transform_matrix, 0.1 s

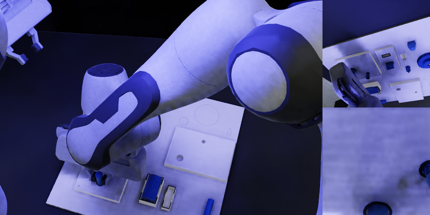R 264 173 38, -40 10 -91, -24 -97 0, 16. L 454 323 241, -40 -59 -71, 83 -56 0, 28. Camera -126 13 958, 54 3 -84, 5 -100 0
right matrix: 0.887 -0.239 -0.396 0.264 -0.218 -0.971 0.096 0.173 -0.407 0.001 -0.913 0.038; gripper: 0.016
left matrix: 0.393 0.829 -0.397 0.454 0.586 -0.559 -0.586 0.323 -0.708 -0.003 -0.706 0.241; gripper: 0.028

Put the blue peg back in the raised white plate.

right matrix: 0.887 -0.238 -0.396 0.263 -0.218 -0.971 0.096 0.172 -0.408 0.001 -0.913 0.043; gripper: 0.000
left gripper: 0.030
